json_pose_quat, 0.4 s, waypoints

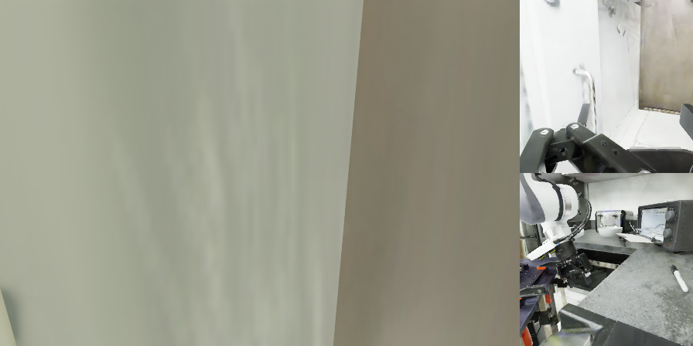R 309 -28 -92, 33 -29 -90, -72 55 -44, 88. Camera -134 547 546, 64 -60 -47, -68 -73 0
{"arm": {"position": [0.309, -0.028, -0.092], "rotation": [0.085, -0.429, 0.875, -0.208], "gripper": 0.088}}

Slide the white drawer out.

{"arm": {"position": [0.325, -0.030, -0.116], "rotation": [0.106, -0.449, 0.863, -0.207]}}
